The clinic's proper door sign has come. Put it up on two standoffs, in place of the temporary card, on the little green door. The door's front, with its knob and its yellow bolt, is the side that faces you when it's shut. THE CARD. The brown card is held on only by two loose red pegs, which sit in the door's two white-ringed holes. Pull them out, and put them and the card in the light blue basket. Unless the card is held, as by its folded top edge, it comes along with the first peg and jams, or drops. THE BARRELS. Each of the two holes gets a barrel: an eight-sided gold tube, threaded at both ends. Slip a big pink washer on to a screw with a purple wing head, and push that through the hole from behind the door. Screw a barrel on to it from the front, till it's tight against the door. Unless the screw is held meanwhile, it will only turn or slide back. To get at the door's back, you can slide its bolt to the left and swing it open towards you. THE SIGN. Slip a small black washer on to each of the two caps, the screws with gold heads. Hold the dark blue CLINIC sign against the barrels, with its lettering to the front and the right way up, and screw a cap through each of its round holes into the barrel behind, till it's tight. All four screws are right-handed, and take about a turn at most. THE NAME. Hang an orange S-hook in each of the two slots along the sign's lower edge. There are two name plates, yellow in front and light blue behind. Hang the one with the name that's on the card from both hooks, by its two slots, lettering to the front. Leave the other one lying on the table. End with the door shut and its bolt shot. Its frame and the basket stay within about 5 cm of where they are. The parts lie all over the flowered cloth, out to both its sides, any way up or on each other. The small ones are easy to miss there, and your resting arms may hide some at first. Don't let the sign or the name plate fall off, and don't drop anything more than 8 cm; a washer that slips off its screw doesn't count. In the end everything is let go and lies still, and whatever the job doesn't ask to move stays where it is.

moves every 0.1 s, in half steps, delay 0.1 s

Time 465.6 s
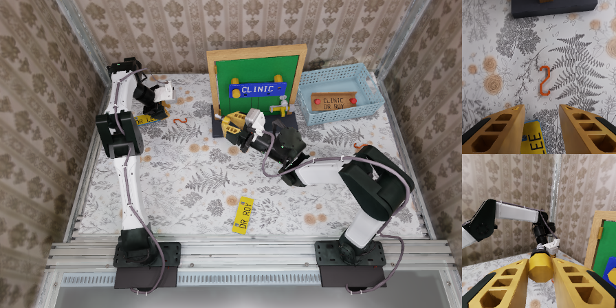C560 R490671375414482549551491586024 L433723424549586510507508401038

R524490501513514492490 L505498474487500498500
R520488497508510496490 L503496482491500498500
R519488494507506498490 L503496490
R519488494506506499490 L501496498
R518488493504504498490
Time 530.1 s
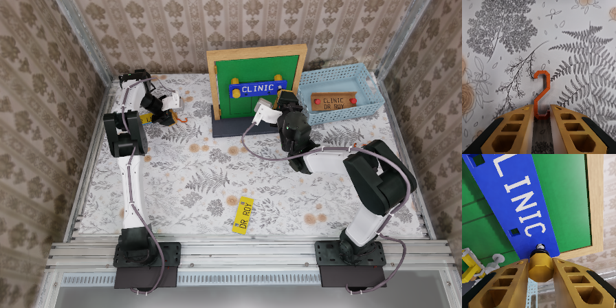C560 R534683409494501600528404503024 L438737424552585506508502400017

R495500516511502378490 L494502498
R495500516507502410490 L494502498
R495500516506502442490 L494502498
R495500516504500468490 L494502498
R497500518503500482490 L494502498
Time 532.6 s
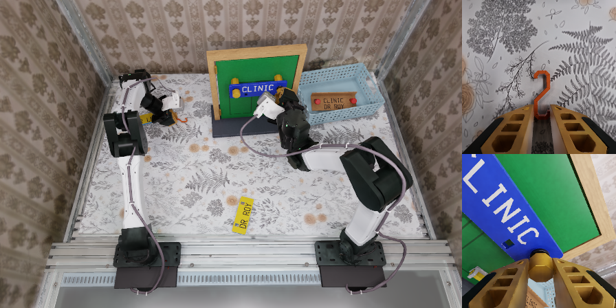C560 R534683412494501600559419504023 L438737424552585506508502400017

R502492501491498616490 L494502498
R503492502491498616490 L494502498
R503492502490498614490 L494502498
R503492502491498613490 L494502498
R505492504491498613490 L494502498
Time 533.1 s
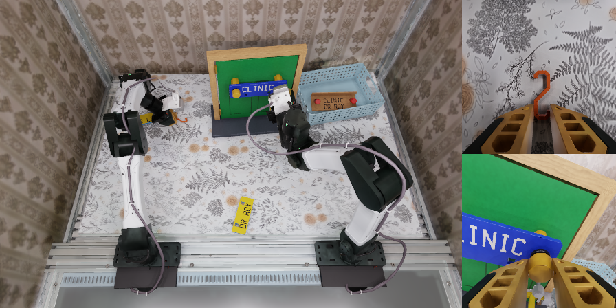C560 R533683412493502600596473507023 L438737424552585506508502400017

R505492504492498614490 L494502498
R506492502492498614490 L494502498
R506494502492500614490 L494502498
R508494503492500614490 L494502498
R508494503491500616490 L494502498
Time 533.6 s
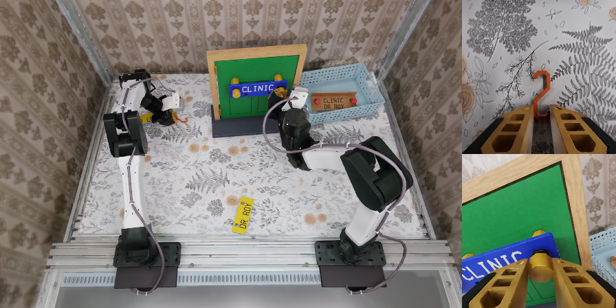C560 R532683412491502600592538508023 L438737424552585506508502400017

R508494503491500613490 L494502498
R509496504491500613490 L494502498
R509496504491502613490 L494502498
R509496504491502613490 L494502498
R509498504491502613490 L494502498
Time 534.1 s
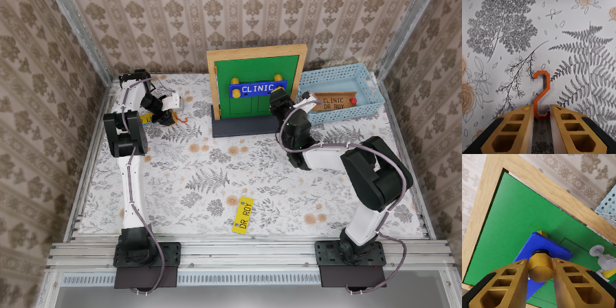C560 R532682412489501599549587504023 L438737424552585506508502400017

R509498504491502613490 L494502498
R509500504491502613490 L494502498
R509500504491502613490 L494502498
R509500504491502613490 L494502498
R510500503492502584490 L494502498
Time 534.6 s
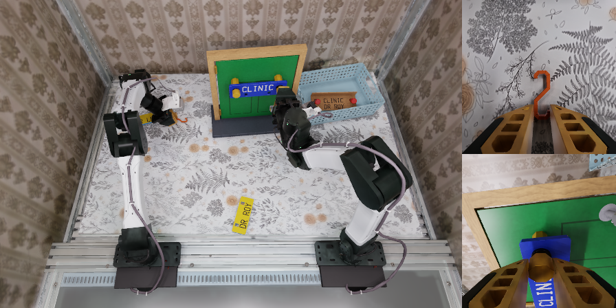C560 R532681413489500599485599498023 L438737424552585506508502400017

R510502503494504555490 L494502498
R510502503497504530490 L494502498
R510502503498504516490 L494502498
R510502503498504509490 L494502498
R509502502498504506490 L496502499
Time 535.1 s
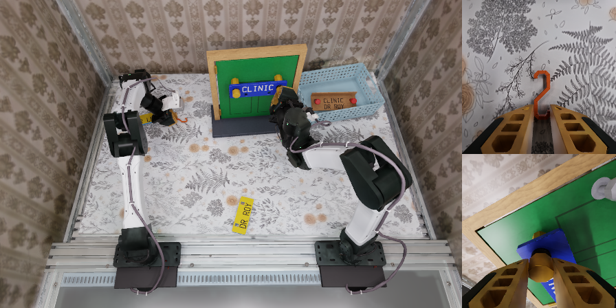C560 R533681413489499599458591496024 L438737424552585506508502400017

R509502502 L494502498
R509502502 L494502498
R509502502 L494502498
R509502502 L494502498
R509502502 L494502498
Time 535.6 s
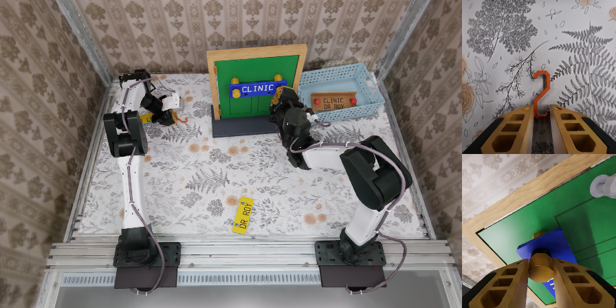C560 R533681413489499599456589496023 L438737424552585506508502400017

R509502502 L494502498
R507502500 L494502498
R507502500 L494502498
R507502500 L494502498
R506502502 L494502498
R506502502 L494502498
R506502502 L494502498
R506502502 L494502498
R506502502 L494502498
R506502502 L494502498
R506502502 L494502498
R503500500500504497523 L494502498
R501500498500504497523 L494502498
R497498498500502497520 L494502498
R466494489501490498500 L494502498
R448490486503482500500 L494502498
R445490487503480500500 L494502498
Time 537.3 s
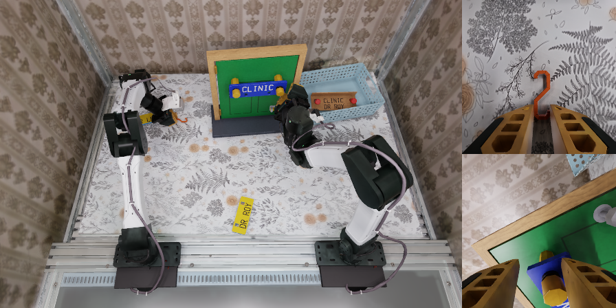C560 R540682414501501600456590499045 L438737424552585506508502400017

R444490485503478455500 L494502498
R444492485505480409500 L494502498
R442492487506480372500 L494502498
R444490485506480355500 L494502498
R441490486506480345500 L494502498
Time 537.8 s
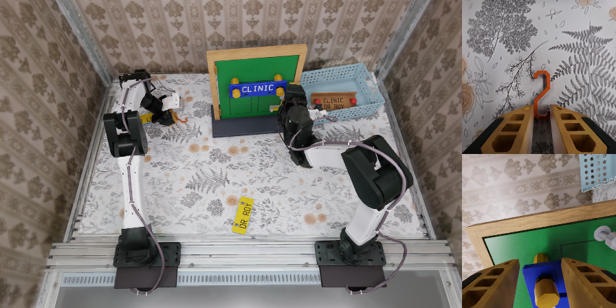C560 R540682414502502600494600498045 L438737424552585506508502400017

R442490487507480340500 L494502498
R441490486506480338500 L494502498
R441490486506480335500 L494502498
R441490486506480335500 L494502498
R439498485503480332500 L494502498
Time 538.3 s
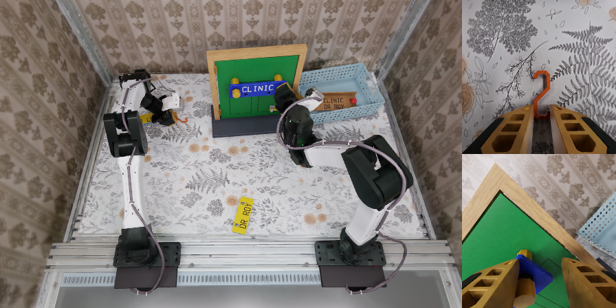C560 R540681415504501600576565496045 L438737424552585506508502400017

R440510483498480329500 L494502498
R439520482495482326500 L494502498
R439532482493482322500 L494502498
R440544483489484320500 L496502499
R443554483486486318500 L494502498
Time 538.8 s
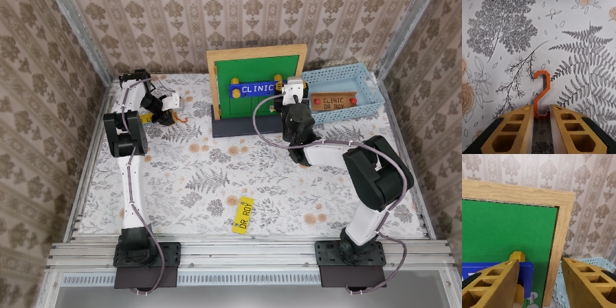C560 R539675415504493600598479494045 L438737424552585506508502400017

R449562485485490316500 L494502498
R458570486482496312500 L494502498
R471580489481502311500 L494502498
R483586492482508310500 L494502498
R500588497484514311500 L494502498
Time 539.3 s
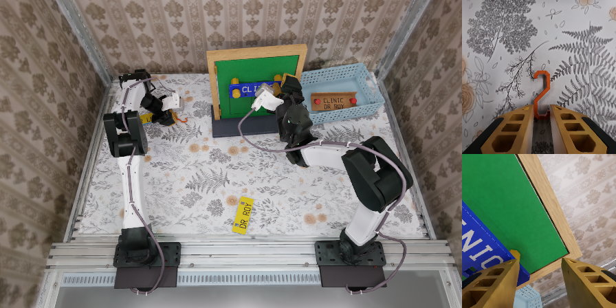C560 R532670413493486599540409490045 L438737424552585506508502400017

R514588501481516354500 L494502498
R532586504481520398500 L494502498
R544582508479522437500 L494502498
R550578510479522457500 L494502498
R554576511479522467500 L494502498
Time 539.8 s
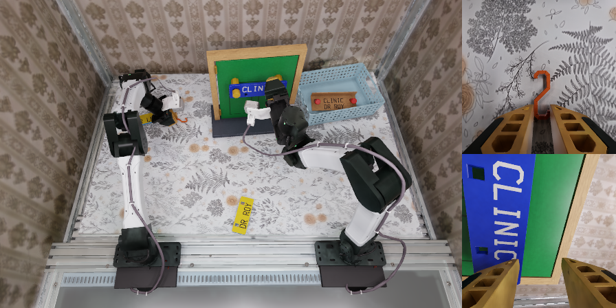C560 R526672411484489598481403486045 L438737424552585506508502400017

R556576512479522472500 L494502498
R556576512479522474500 L494502498
R556574512480522477500 L494502498
R557574510480522477500 L494502498
R545558506483518482500 L494502498
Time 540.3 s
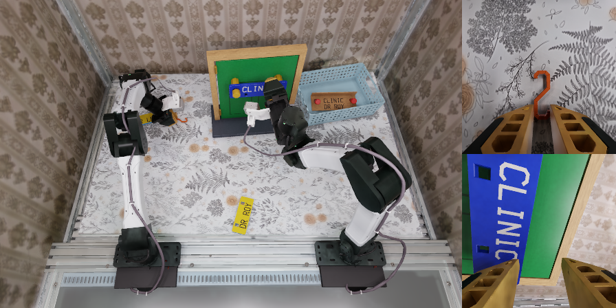C560 R526672411484489598478404486045 L438737424552585506508502400017

R533542499487514488500 L494502498
R522528494493508492500 L494502498
R511512488497504498500 L494502498
R514514478495504496500 L494502498
R517516468495506496500 L494502498
R517518458495506496500 L494502498
R514518451495504496500 L494502498
R515524464493504492500 L494502498
R507528473492500491500 L494502498
R499528482492496491500 L494502498
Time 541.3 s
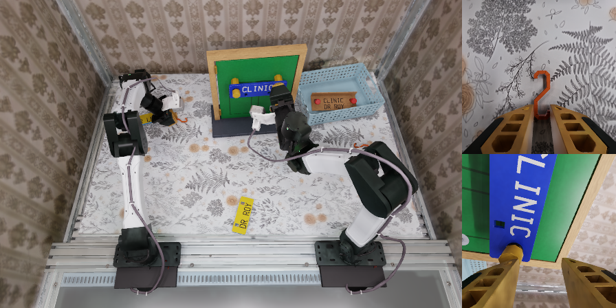C560 R533676408494493600474404492045 L438737424552585506508502400018

R483514480496488495500 L494502498
R474510478498484496500 L494502498
R471510479498482496500 L494502498
R471514479498484496500 L494502498
R473514480498484496500 L494502498
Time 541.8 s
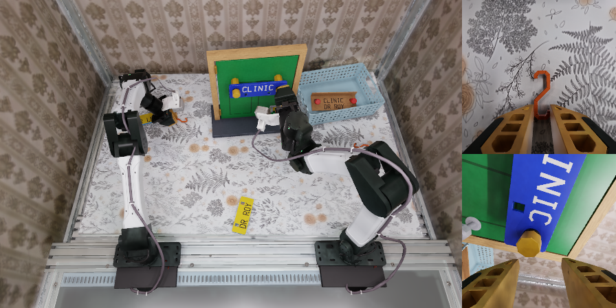C560 R538679409501497600470405498045 L438737424552585506508502400017

R470516480498482496500 L494502498
R470518480496482495500 L494502498
R467518481496482495500 L494502498
R461514479498480496500 L494502498
R458512479498478499500 L494502498
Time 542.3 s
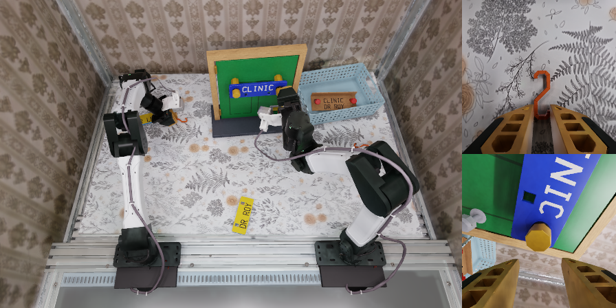C560 R540681409503499600468405500045 L438737424552585506508502400018

R458510479498478499500 L494502498
R457510478500478500500 L494502498
R456508479500478500500 L494502498
R454508478500478500500 L494502498
R459502482502480501500 L494502498
